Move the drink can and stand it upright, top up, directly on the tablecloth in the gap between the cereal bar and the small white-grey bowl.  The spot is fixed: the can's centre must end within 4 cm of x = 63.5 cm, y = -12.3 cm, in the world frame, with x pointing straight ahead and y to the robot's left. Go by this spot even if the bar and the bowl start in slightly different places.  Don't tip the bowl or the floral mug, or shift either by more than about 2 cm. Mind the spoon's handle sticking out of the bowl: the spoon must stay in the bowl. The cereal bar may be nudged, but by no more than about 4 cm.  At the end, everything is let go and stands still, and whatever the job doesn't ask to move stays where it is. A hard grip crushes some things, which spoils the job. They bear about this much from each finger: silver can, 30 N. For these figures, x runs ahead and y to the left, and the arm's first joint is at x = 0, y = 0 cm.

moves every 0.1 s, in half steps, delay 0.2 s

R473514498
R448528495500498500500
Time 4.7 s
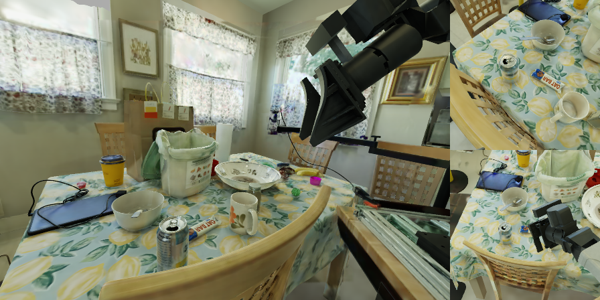C512 R538515333427567513518501598074

R424542494
R414552495500496500500
R412548497
R431528498501500507500
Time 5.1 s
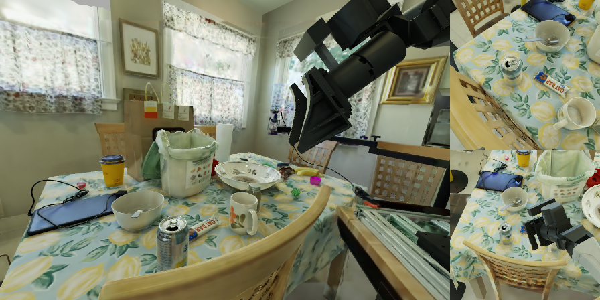C512 R530521332428568511515501599074

R429526497501498507500
R426532497501498507500
R417544498500498506500
R435542497
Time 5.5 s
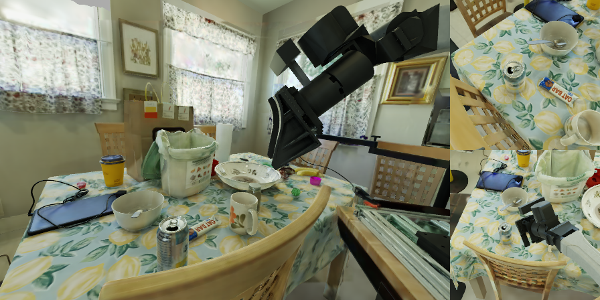C512 R520526332426567510514501599074

R439546495
R435544494501498504500
R422552495500498506500
R439546495
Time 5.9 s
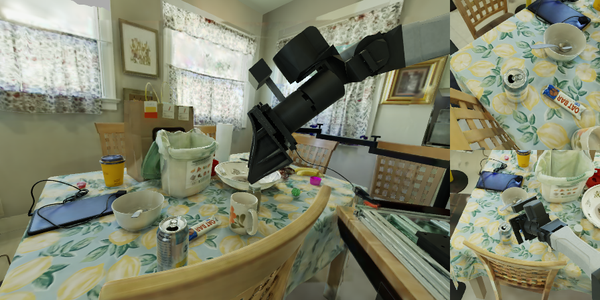C512 R512533332427567509513501599074

R445554498500498503500
R443554497
R436560495501496504500
R448556495
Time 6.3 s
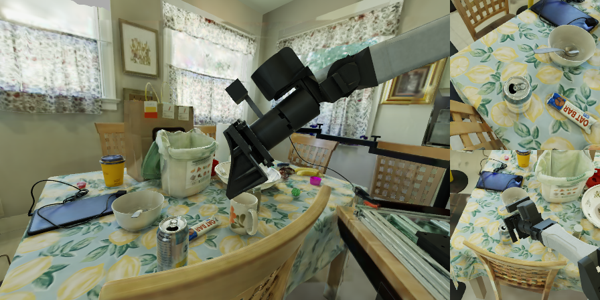C512 R503541332426567508512501599074

R459554495
R465544496
R465538496
R470538496500496503500
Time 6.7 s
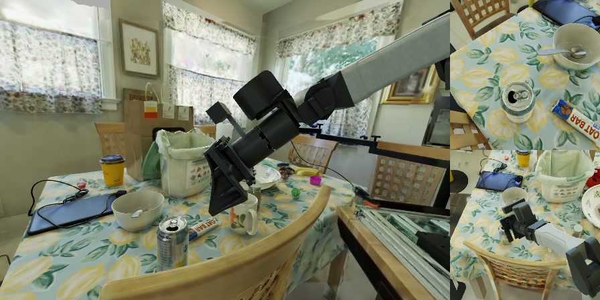C512 R497549332426566508511501599074

R477536494
R484530496
R487530496
R487530496
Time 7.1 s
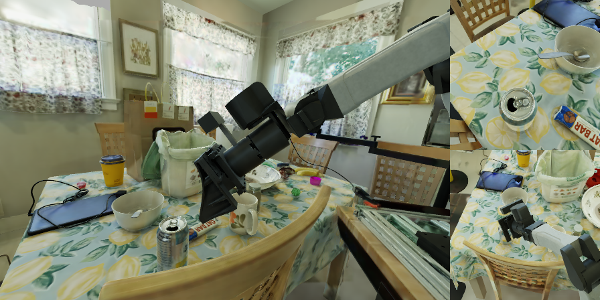C512 R493553332424565508511501599074

R487534496
R490536496
R492534494
R494528494
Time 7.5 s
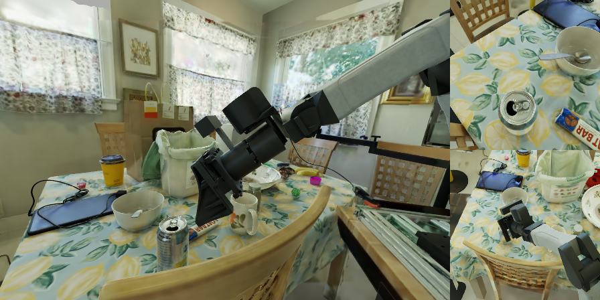C512 R491555332424564508511501599074

R494524494
R497522494
R497522494
R500522494
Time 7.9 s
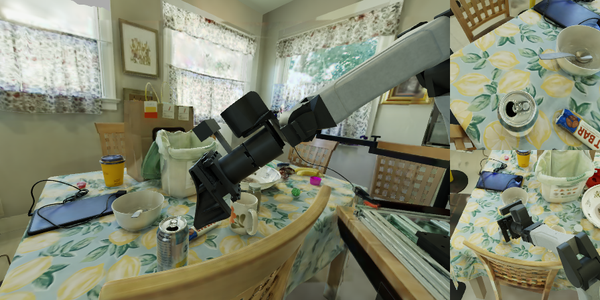C512 R491556332424564508511501599074

R500522494
R500520494
R500512494
R499504496
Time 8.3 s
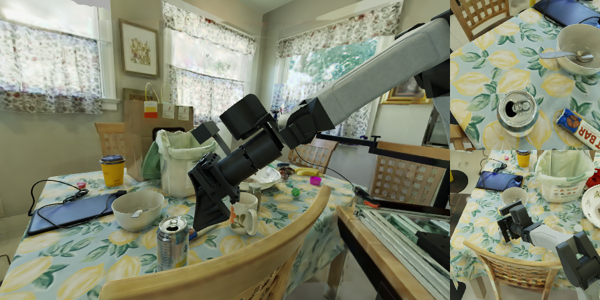C512 R490558332424565508511501599074

R499498496
R499496499
hold
hold
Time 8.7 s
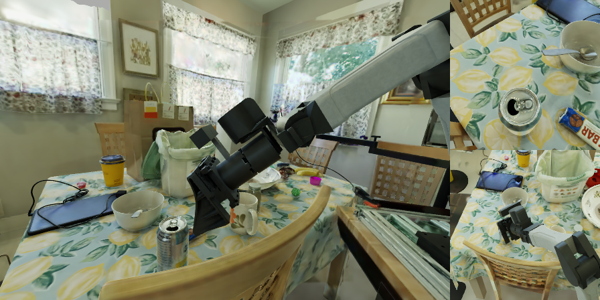C512 R490559331425565507510501600074

hold
R489506503
R477514503
R459530504
R452544505
R466538505
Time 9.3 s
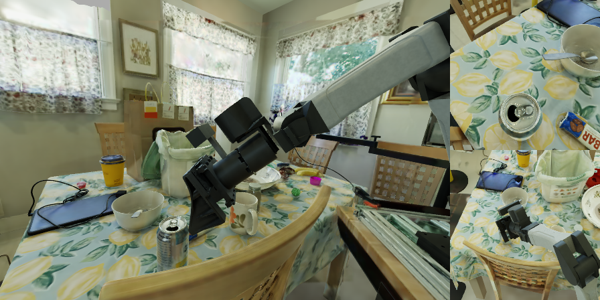C512 R487559332424564507510501600074

R470536504
R472530503
R465528504
R477524503
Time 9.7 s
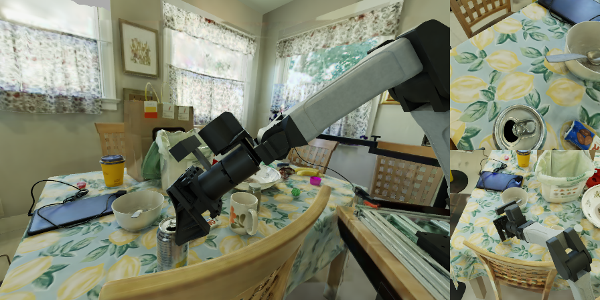C512 R481566332425565507510501600074

R486524503
R489522503
R486520503
R489518503
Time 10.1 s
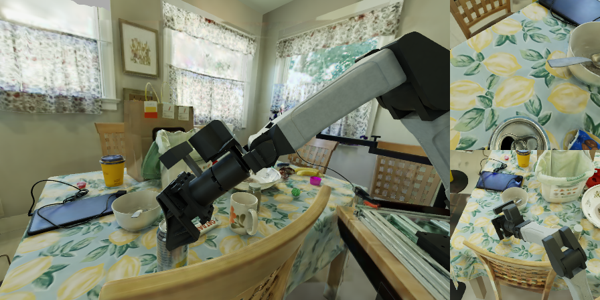C512 R477569333425565507510501600074

R493518501
R491518503
R490518501
R491518503
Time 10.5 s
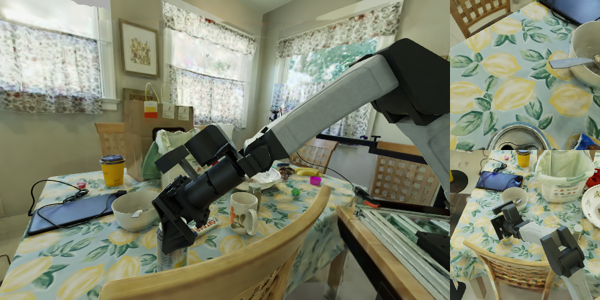C512 R476571333425565507510501600074

R493518501
R496514501
R499510501
R499506501
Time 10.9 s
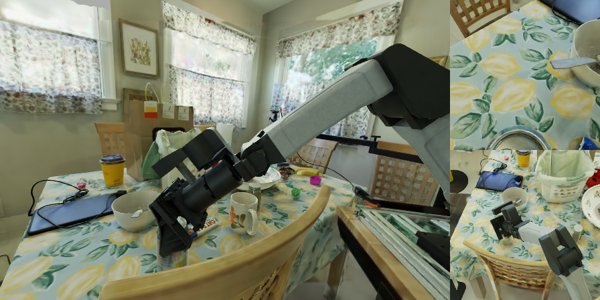C512 R475573333425565507510501600074

R499506501
R500506500
R500506500
R501506501
R501506501
R501504501
hold
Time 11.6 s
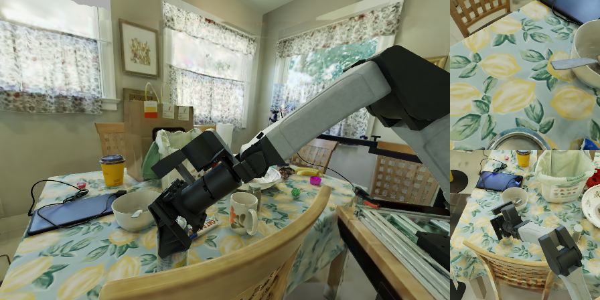C512 R474573333424565507510501600074

hold
R501502501500500500495
R501500501500500500495
R501502501500500500489
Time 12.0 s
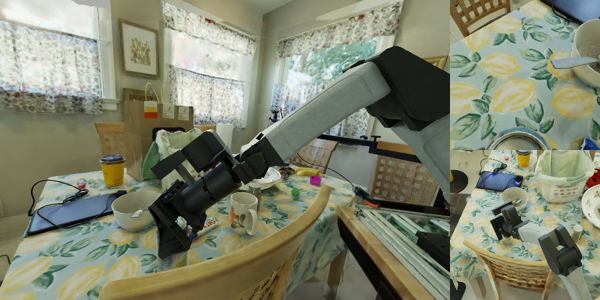C512 R474574333424565507510501600070

R501502501500500500489
R503502500500500500489
R503502500501500499489
R503502500501500499489
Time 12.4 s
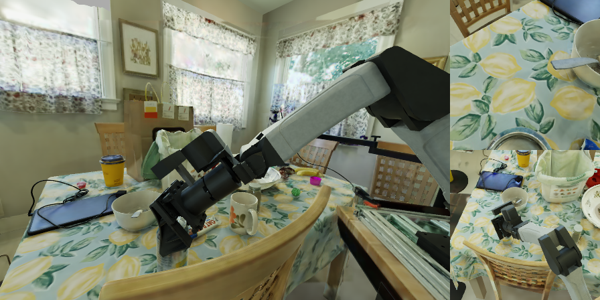C512 R474574333424565507509501600063

R503502500501500499495
R503502500500500500495
R503480500500500500495
R503458500500500500505
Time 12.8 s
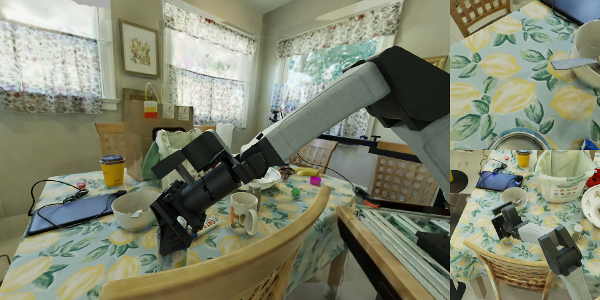C512 R474574333424565507509501600062

R503436500
R503414500
R500416500
R496418501
R493430501501500507500
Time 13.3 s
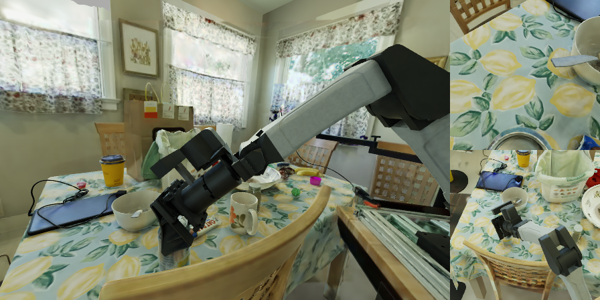C512 R475572333426567507509501600062

R497444500
R497450500
R496448501
R493448501500500506500
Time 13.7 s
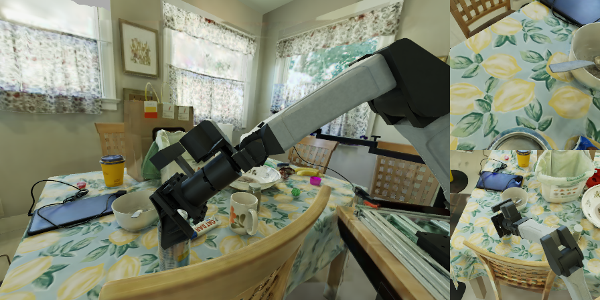C512 R475570333426567507509500600062

R490456501501500507500
R493476501
hold
R506516500
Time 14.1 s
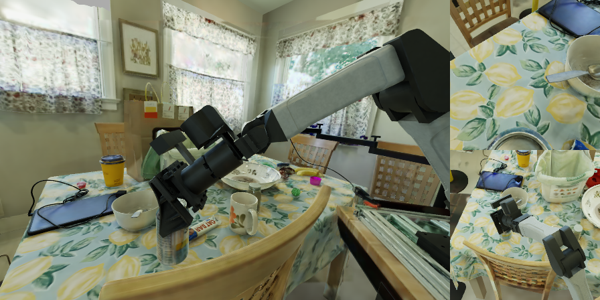C512 R474561333424564507509500600062

R506518500
R506518500
R506518500
R506518500
R504518499
R504518499
R504518499
R504516499
R503514500
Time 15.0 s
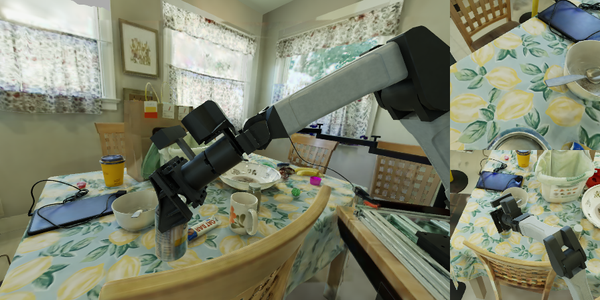C512 R474561333424564507509500600062

R501512499
R500510500
R500508500
R500506500
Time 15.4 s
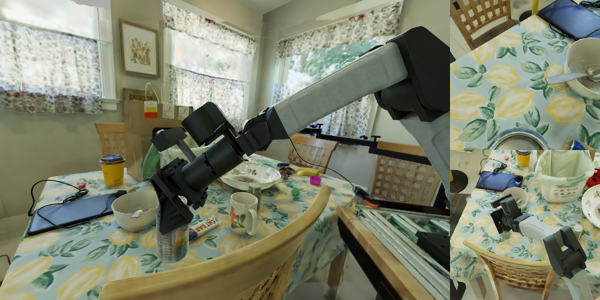C512 R474562333424565507509500600062

hold
hold
hold
R496494518500504500500
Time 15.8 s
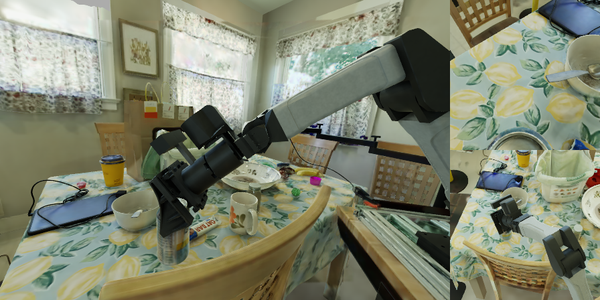C512 R474563333425565507509500600062

R494490540500506500500
R490486566499510501500
R485478588499512501500
R484472595500514503500
R484470595500514503500
R485476588499512501500
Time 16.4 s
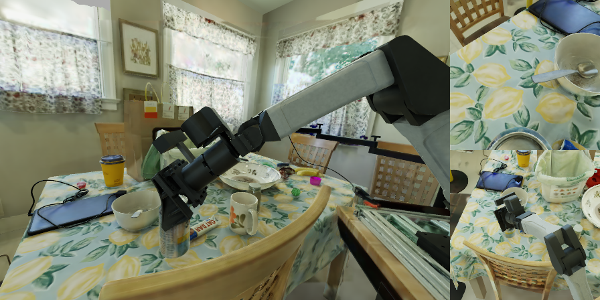C512 R473563341425566510514500599062

R487482575499508499500
R490488578499508499500
R492492583497510497500
R494494579499510499500
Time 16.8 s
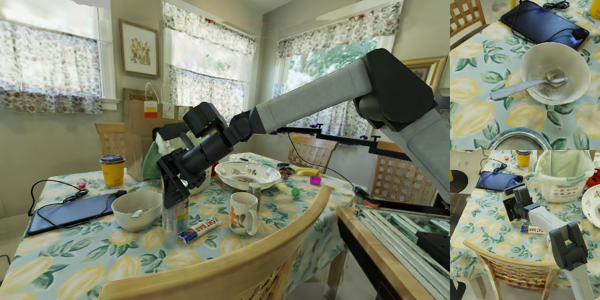C512 R470561356425564517522500598062

R494506579499510499500
R497518574499510499500
R494524565497510497500
R497532545497508497500
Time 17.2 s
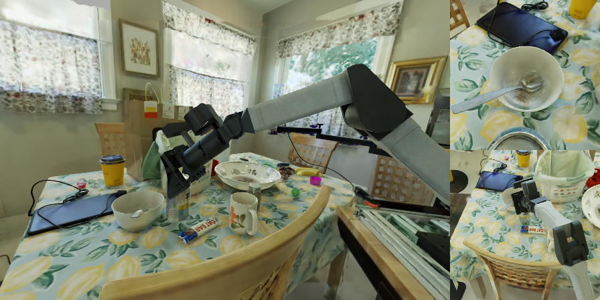C512 R469562368426564521527500596062

R498530530497508500500
R498522516499506501500
R497516511500506503500
R496516510499506504500
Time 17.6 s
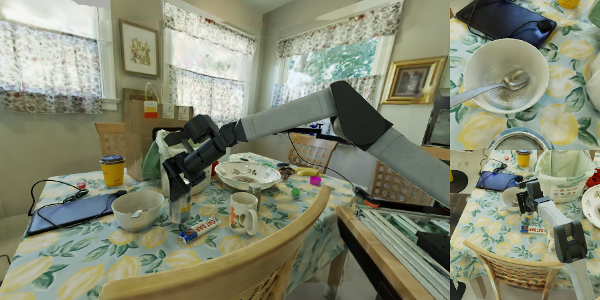C512 R469569374429566523531500595062

R496518510499506504500
R496518510499508504500
R497518508500508503500
R497516508500506503500
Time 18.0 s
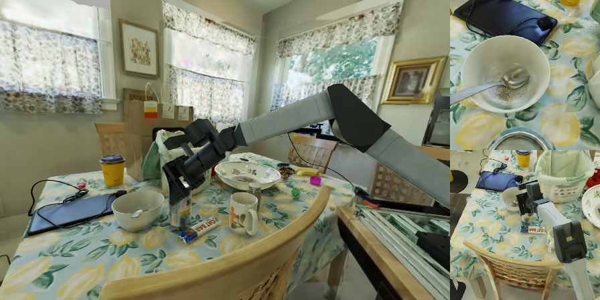C512 R468571374429566523531500595062

R497510511500506503500
R497508511499506504500
R497508508499506504500
R499508507500506503500
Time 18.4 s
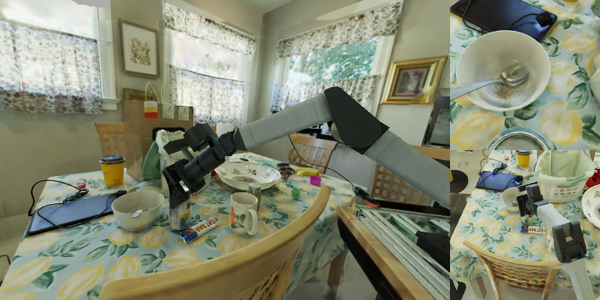C512 R468574375429566524532500595062

R499506507
R501506507
R503506509
R503506509
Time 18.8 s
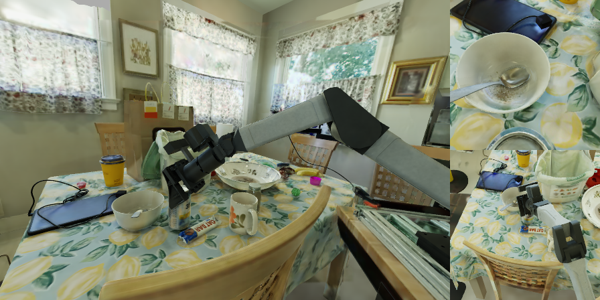C512 R468574375428565525532500595062

R503506509
R501506507
R501506504
R501506501
R501506501
R503506500
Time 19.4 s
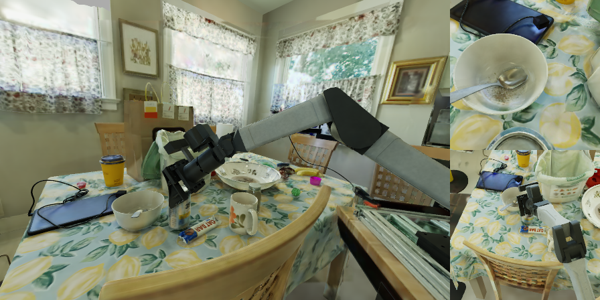C512 R468574375428565526534500594062

R503506500
R503506500
R503506500
R503506500
R503506500
R503506500
R503506500499500499514
R503506500499500499513
R501506499499498499510
R500492500
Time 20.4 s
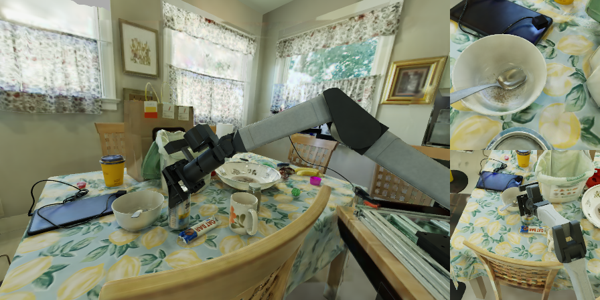C512 R468575375429565526534500594070

R496476501
R494472503
R503464500
R511454494
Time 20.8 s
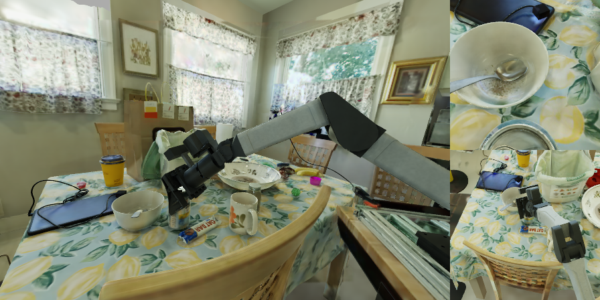C512 R469578375430567526534500594075

R526436489
R527406487503500509500
R528374486506500514500
R530356485506500517500
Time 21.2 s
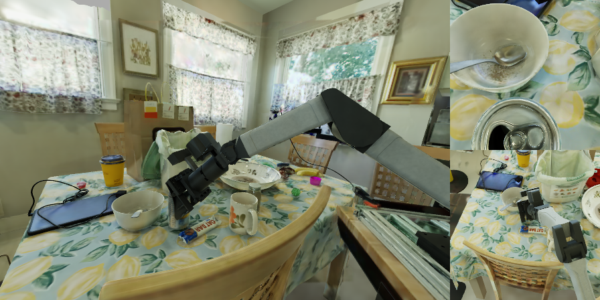C512 R476580373434571524535500594075

R537354483506498517500
R538364482506498517500
R533390485504498513500
R527414487504498510500
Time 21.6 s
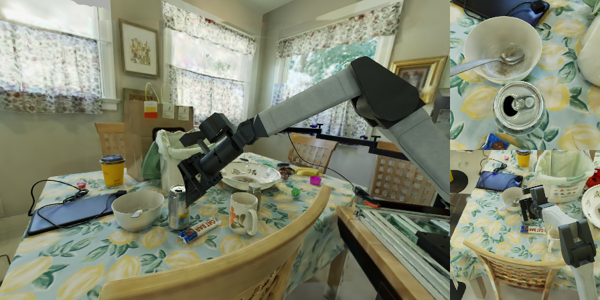C512 R482565371432569525535500594075

R513444493501500507500
R510466493
R504474496
R504476496
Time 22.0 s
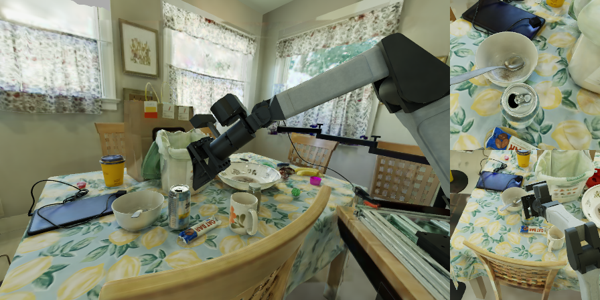C512 R486555369430566526535500594075

R501474496
R501474496
R500474497
R499476499
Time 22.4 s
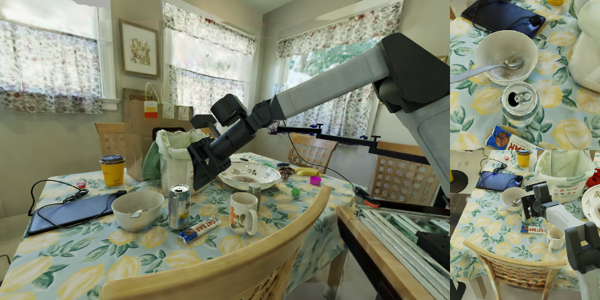C512 R487555369430567526535500594075

R497482497
R499494499
hold
R499504499
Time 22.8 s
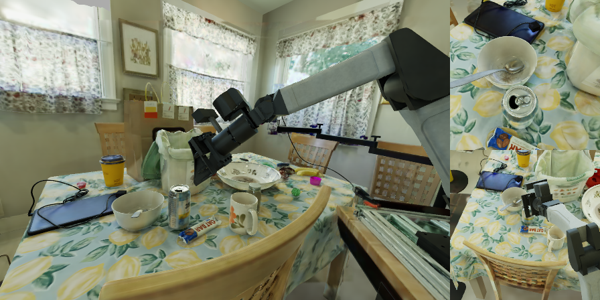C512 R487551369429565526535500594075

R499504499
R499504499
R499504499
R499504499
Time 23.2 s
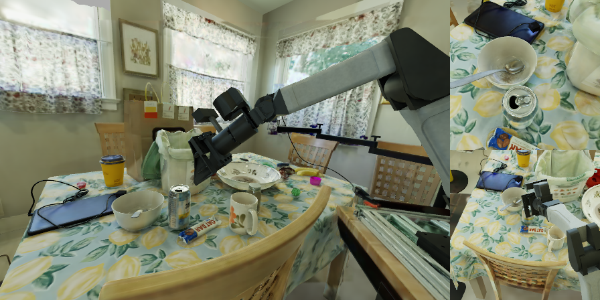C512 R487551369429565526535500594075

R499504499
hold
R499504499
hold
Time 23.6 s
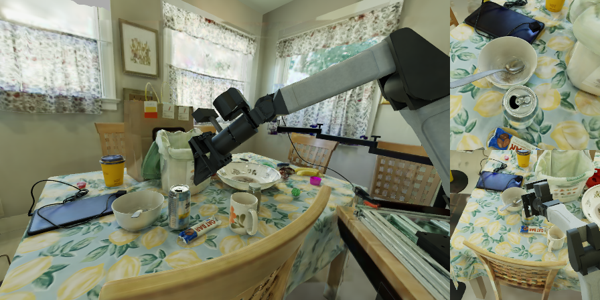C512 R487551369429565526535500594075

hold
hold
hold
hold
